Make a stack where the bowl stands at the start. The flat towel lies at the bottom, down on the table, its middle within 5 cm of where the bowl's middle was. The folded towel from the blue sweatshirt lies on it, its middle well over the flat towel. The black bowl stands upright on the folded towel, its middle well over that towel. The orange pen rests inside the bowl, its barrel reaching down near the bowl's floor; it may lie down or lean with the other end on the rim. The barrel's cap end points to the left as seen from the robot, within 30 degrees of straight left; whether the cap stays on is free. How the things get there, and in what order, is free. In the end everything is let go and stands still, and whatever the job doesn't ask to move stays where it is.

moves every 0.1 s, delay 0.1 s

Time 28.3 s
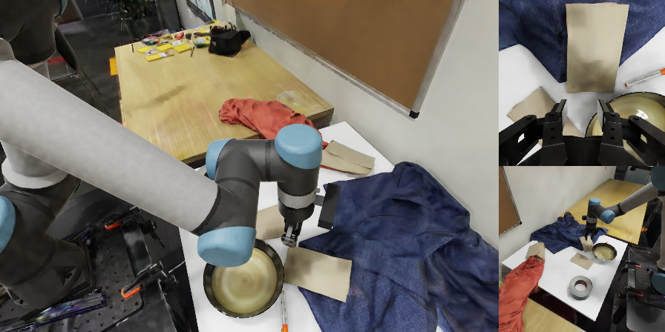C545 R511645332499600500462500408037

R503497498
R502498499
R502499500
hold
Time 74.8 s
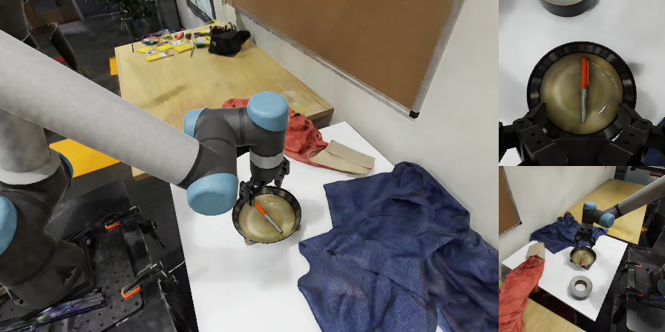C545 R494642361492599510580500560085

hold
hold
hold
hold
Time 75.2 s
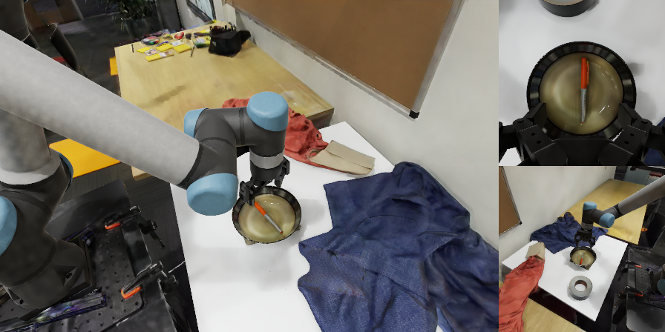C545 R494642361492599510580500560085

done
